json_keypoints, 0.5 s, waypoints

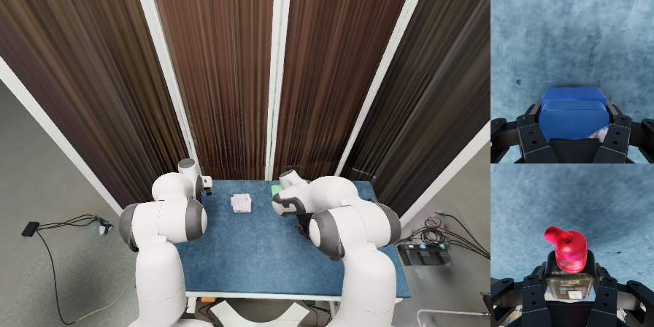R 459 -247 62, -47 -43 -77, 67 -74 0, 45. L 609 315 52, 0 0 -100, -97 -23 0, 60. Camera -62 28 1162, 65 4 -76, 4 -100 -2
{"right": {"points": [515.5, -196.0, 154.9, 437.0, -223.0, 62.3, 480.5, -271.2, 62.3]}, "left": {"points": [609.0, 314.8, 172.0, 569.8, 305.7, 52.1, 647.6, 323.9, 51.9]}}

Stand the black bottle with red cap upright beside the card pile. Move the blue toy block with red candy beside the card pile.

{"right": {"points": [527.3, -175.8, 206.4, 507.3, -177.4, 87.4, 523.9, -195.6, 87.4]}, "left": {"points": [628.3, 274.4, 172.7, 608.9, 269.5, 52.7, 647.8, 278.5, 52.7]}}
